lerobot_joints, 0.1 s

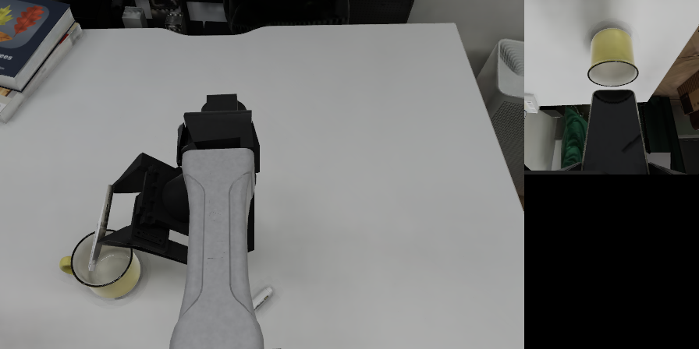R joints 3 123 117 -83 -46 94, 410 173 238, -2 72 -70, -100 0 3, 72. Camera 147 -19 771, 52 -1 -86, 0 -100 1
{"j1.pos": 2.8, "j2.pos": 122.7, "j3.pos": 116.9, "j4.pos": -83.2, "j5.pos": -46.0, "j6.pos": 93.9, "grip.pos": 97}

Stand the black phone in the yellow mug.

{"j1.pos": 4.0, "j2.pos": 121.7, "j3.pos": 115.5, "j4.pos": -81.0, "j5.pos": -43.4, "j6.pos": 96.0, "grip.pos": 42}
